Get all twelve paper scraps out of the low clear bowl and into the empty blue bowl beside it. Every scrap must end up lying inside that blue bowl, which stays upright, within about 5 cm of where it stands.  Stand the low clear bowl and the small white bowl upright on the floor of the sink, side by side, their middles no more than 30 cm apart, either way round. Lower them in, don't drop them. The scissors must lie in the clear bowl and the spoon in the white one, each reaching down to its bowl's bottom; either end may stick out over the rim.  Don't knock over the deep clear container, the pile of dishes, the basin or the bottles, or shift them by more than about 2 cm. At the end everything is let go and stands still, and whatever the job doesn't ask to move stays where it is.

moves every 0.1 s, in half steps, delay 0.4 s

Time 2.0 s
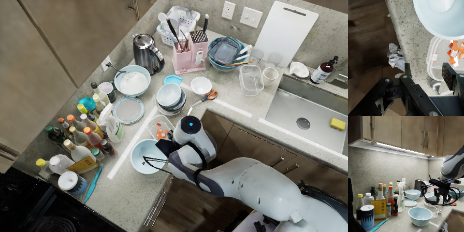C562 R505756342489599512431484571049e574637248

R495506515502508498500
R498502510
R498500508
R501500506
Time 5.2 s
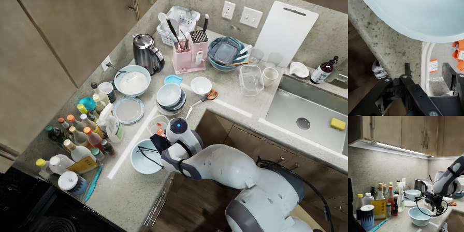C562 R500783355492599514444484581049e560652267

hold
hold
R502500500499496504460
R502500500499498504460
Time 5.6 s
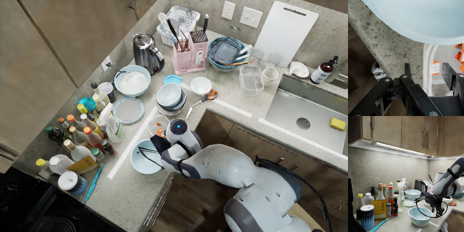C562 R500785355492599514444484581049e559653268

R502500500497500503460
R501502496498500502464
R497500493498500502474
R497500493498500502484
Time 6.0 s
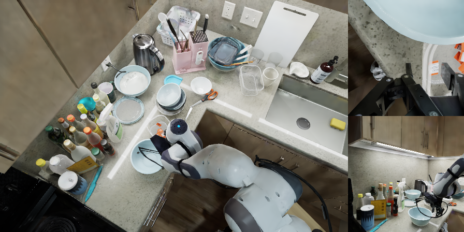C562 R500785355492599514443484580041e559653268

R497500493498500502488
R497500493500500500488
R499500496500500500488
R499500496
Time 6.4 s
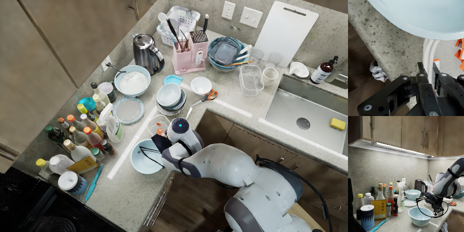C562 R500785356491599514443484580012e560653269

R499500496
hold
hold
hold
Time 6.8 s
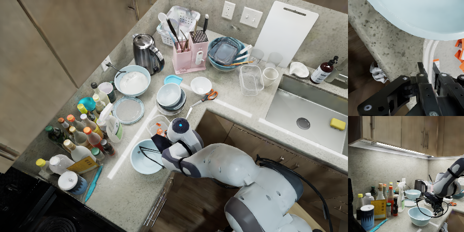C562 R500785356490599513443484580012e560653269

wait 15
R504500501
R504500501
hold
hold
hold
hold
hold
hold
hold
R508492508500498500490
R517484514500494500490
R524466520500492500490
R527448524500488500490
R520414519498488500490
R510386510498488500490
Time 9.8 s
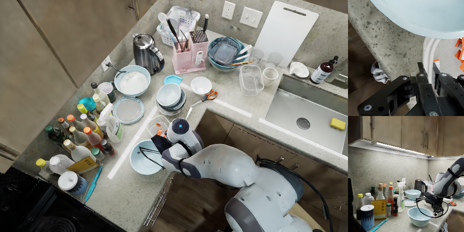C562 R500785355490599513443484581012e560652268

R499362504498486500490
R493350503498484500490
R489362502495478497490
R487378503493472492490
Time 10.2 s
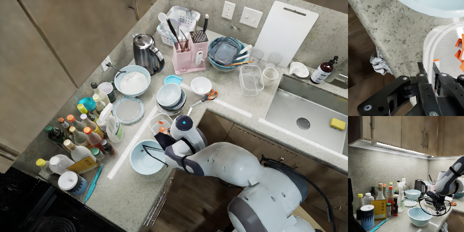C562 R504781358491599514441484579012e562651267

R483406504490460488490
R476428507489452483490
R469442510489440477490
R462450512488434473490
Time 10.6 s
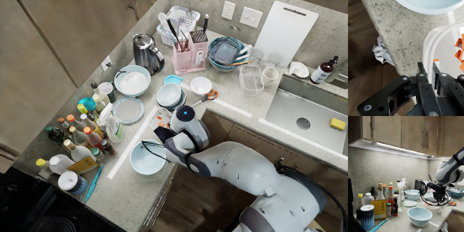C562 R505763358492599512435485575012e567645261

R457454517486428470490
R454458521485426468490
R454460525487426464490
R455460529490426463490
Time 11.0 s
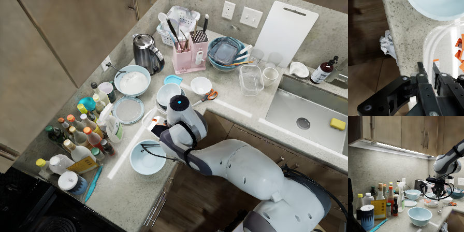C562 R504752356499600506419496559012e567644259

R457458529494428462490
R457456529498428463490
R461454530502430462490
R465454529505430460490
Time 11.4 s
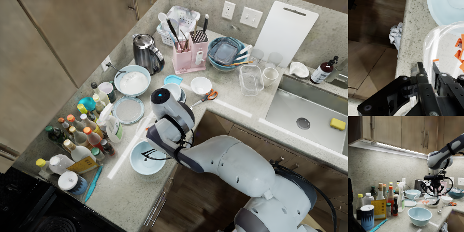C562 R500747355515599502405514527012e562647262

R467452528510432457490
R470452526512432456490
R472452526516434456490
R474452525516434456490
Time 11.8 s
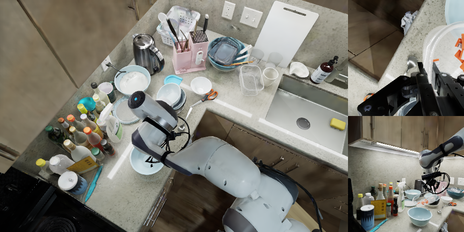C562 R497742356530595509405531498013e556652264

R480454524515438458490
R483456521517440459490
R488458518516444465490
R488458516513448468490
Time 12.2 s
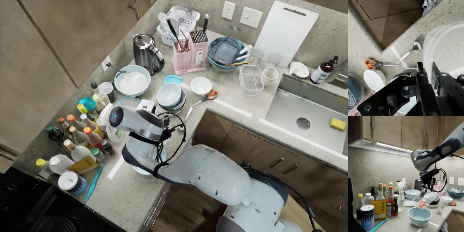C562 R492735359545584531422554468013e551653261

R492462510510456475490
R494464509509462479490
R494470507505470485490
R494474507505476489490
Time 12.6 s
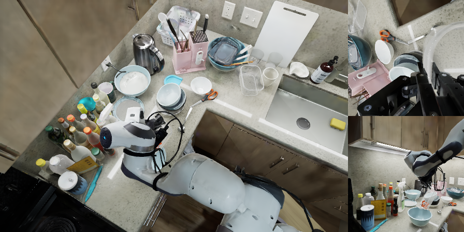C562 R489731362550570551446571456013e549652258

R495478505501484494490
R493482505501488496490
R493482505500490498490
R490484506500490500490
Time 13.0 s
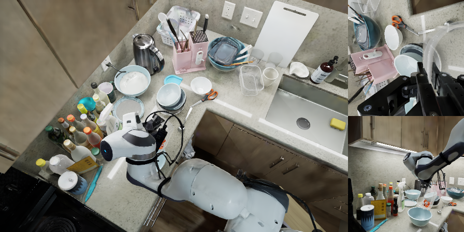C562 R489728363548562562461578452013e551650255

R490484506500492500490
R495486505500494500490
R497490503
R498496502
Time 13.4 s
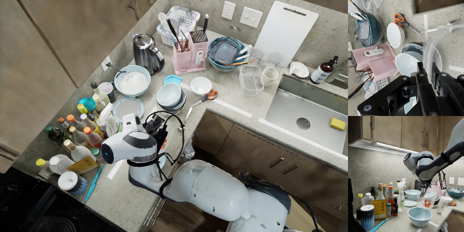C562 R489727363547561564464579451013e551649254

hold
hold
hold
hold
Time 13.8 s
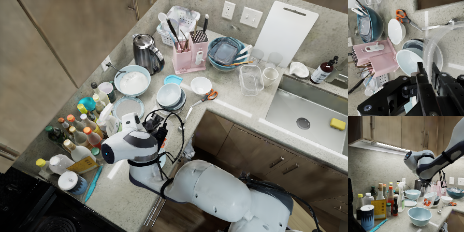C562 R488725363546561565465579450013e552648254

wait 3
R493500494505500497490
R488500487510498494490
R478500471519496488490
R471502457528496484490
R462502438540496478490
R456502429547498473490
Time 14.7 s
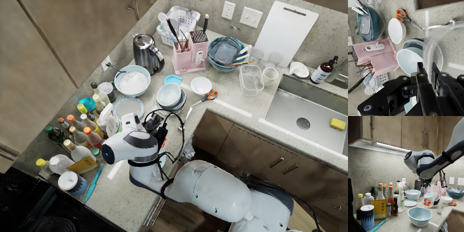C562 R488725363545560566467580450012e552648253

R453504424551498472490
R453504426553498473490
R457508433551500474490
R462510438550500476490
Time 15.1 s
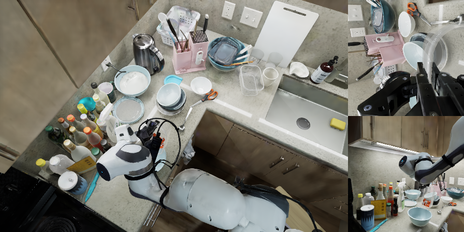C562 R484725359545550574475587457012e550648251

R466514441548502478490
R465516443548502478490
R467516446547504480490
R464516449545504481490
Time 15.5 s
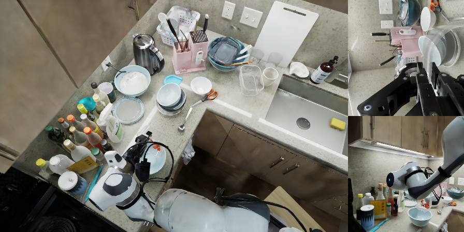C562 R475726345547521586491598480012e541654245

R466516451545506483490
R465518453542506485490
R468518452542506487490
R468520452542506487490
